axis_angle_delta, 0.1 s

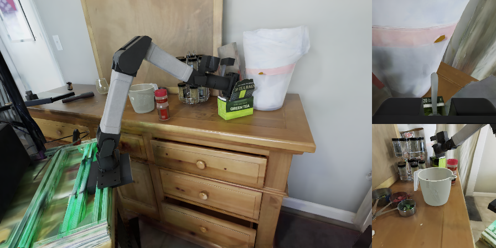R 578 34 74, 93 -24 -29, -19 -96 18, 5. Camera 119 -593 355, 26 85 -46, 94 -33 -8

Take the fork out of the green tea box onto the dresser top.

position: 0.0 0.2 3.2; rotation: 0.11 -0.99 0.06 5.8; gripper: 0.0
